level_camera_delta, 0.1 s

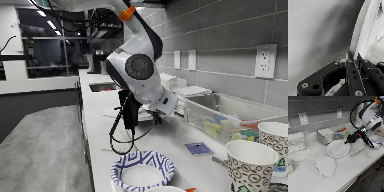R 42 241 701, 16 63 76, -19 -74 65, 9. Camera 302, -1 22 98, 100 4 0

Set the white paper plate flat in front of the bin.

R504503499499500500491
